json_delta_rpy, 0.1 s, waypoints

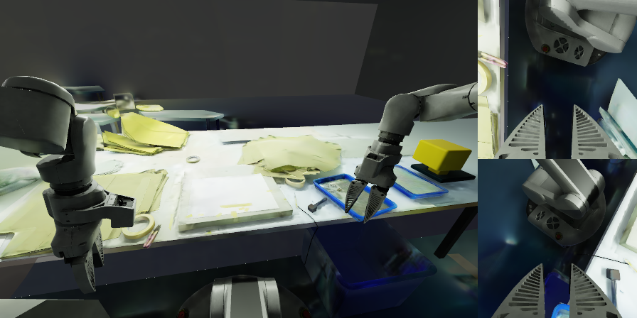R 228 -361 113, -15 18 -97, 78 63 0, 48. L 32 354 116, -5 16 -99, -95 -30 0, 53. Base. Camera -243 23 553, 89 -1 -46, -1 -100 0

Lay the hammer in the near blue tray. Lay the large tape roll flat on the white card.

{"right": {"position": {"x": -0.1, "y": -0.4, "z": -0.1}, "rotation": {"roll": -0.2, "pitch": 0.2, "yaw": 0.0}}, "left": {"position": {"x": -0.3, "y": 0.4, "z": -0.1}, "rotation": {"roll": -0.6, "pitch": 0.4, "yaw": 0.3}}, "base": {"forward": 18.9, "left": 3.8, "turn_left": -0.2}}
